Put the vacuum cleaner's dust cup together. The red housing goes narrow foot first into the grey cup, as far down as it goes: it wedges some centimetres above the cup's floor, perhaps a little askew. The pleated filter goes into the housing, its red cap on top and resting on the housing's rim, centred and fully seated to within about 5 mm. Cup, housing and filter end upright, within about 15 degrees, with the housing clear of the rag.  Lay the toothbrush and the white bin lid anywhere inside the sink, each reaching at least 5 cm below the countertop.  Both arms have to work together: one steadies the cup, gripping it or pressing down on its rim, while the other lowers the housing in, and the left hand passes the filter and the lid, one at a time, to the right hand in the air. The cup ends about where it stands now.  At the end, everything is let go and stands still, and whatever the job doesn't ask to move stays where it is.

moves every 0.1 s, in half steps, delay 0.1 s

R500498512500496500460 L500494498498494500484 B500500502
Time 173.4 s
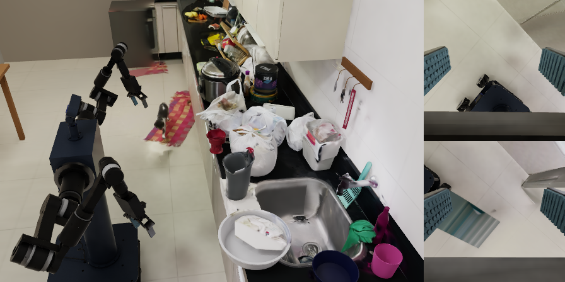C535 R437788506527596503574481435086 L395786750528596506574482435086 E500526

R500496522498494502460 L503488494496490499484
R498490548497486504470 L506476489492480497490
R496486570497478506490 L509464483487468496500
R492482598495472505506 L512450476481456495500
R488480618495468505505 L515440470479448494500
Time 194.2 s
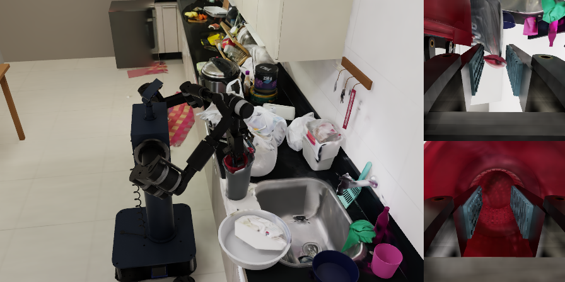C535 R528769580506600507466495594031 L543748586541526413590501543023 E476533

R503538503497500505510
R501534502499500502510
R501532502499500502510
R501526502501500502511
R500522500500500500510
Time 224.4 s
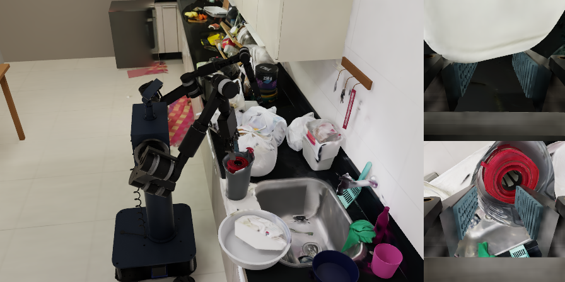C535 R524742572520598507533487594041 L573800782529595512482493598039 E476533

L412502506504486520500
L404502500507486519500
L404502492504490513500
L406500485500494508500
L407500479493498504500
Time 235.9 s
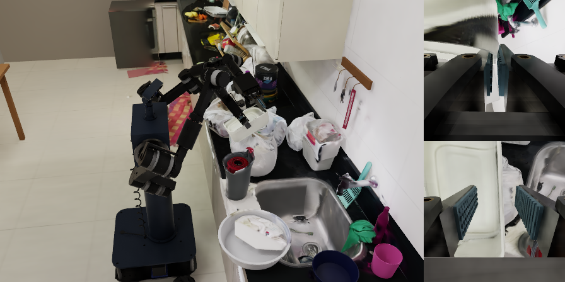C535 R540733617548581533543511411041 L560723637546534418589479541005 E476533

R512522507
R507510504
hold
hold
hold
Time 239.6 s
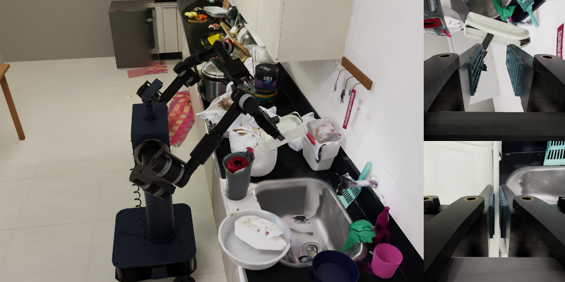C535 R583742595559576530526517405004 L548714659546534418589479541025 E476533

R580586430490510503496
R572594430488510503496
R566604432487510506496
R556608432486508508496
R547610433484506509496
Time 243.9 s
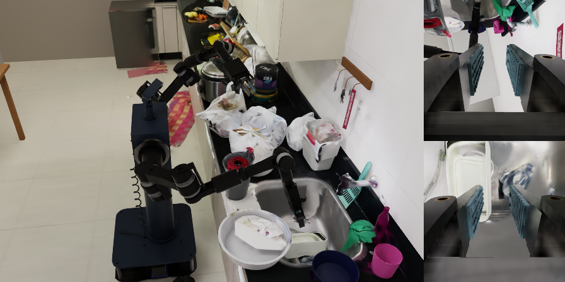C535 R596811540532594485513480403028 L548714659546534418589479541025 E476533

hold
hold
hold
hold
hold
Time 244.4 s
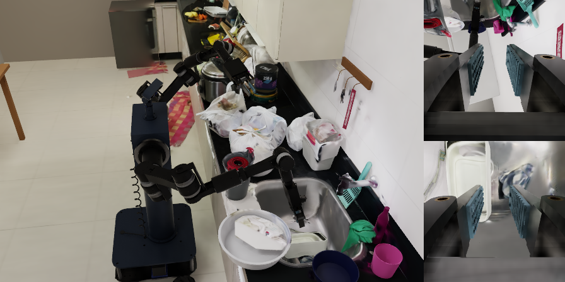C535 R596811540532594485513480403028 L548714659546534418589479541025 E476533

hold
hold
hold
hold
hold
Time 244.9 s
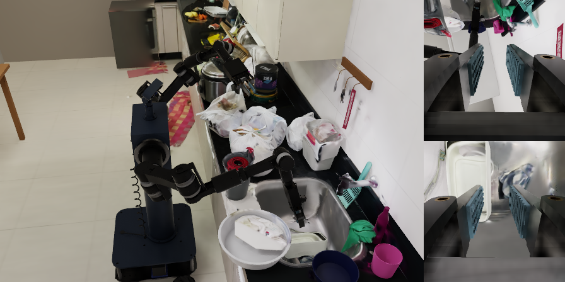C535 R596811540532594485513480403028 L548714659546534418589479541025 E476533

hold
hold
hold
hold
hold
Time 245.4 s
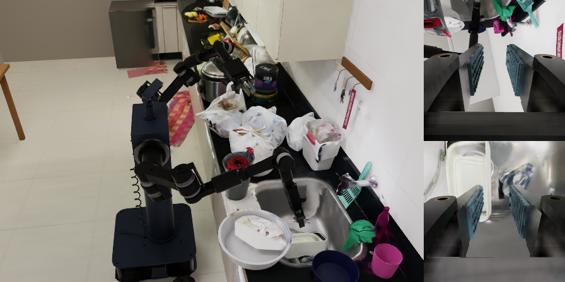C535 R596811540532594485513480403028 L548714659546534418589479541025 E476533

done
